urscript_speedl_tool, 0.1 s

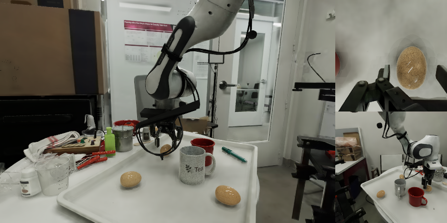R -5 284 715, 0 100 0, -91 0 40, 69. Camera 326, 0 18 98, 100 -1 0

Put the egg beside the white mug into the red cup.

speedl(in_tool([-0.007, 0.016, 0.010, -0.05, -0.05, 0.00]), a=5)
rq_move(170)
